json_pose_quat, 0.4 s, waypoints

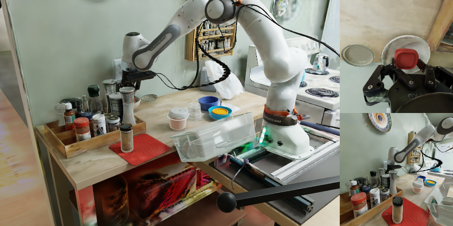R 672 340 66, 22 4 -97, -9 100 2, 68. Camera -598 973 572, 75 -54 -39, -58 -81 0
{"arm": {"position": [0.672, 0.340, 0.066], "rotation": [0.113, -0.044, 0.993, 0.014], "gripper": 0.068}}

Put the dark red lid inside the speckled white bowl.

{"arm": {"position": [0.679, 0.342, 0.039], "rotation": [0.120, -0.049, 0.992, 0.006], "gripper": 0.028}}
